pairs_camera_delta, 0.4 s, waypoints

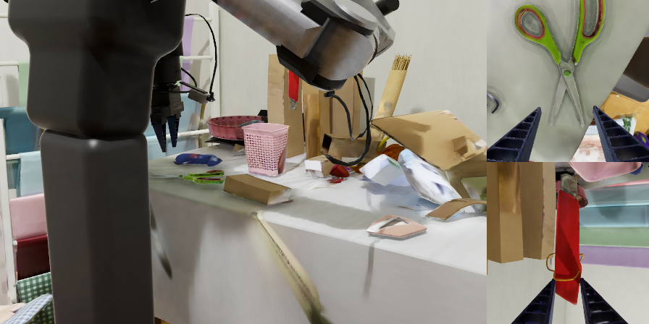R 130 -251 1344, -38 16 91, -91 14 -40, 30. L -182 -40 1362, 11 97 20, -25 22 -94, 63. Camera 350, 0 -97 -22

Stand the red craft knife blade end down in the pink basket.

R: position x=-31 y=+23 z=+39 rotation rx=-5.8 ry=-1.8 rz=+5.4 grip=-30 | L: position x=+0 y=+0 z=+0 rotation rx=+0.0 ry=+0.0 rz=+0.0 grip=-1
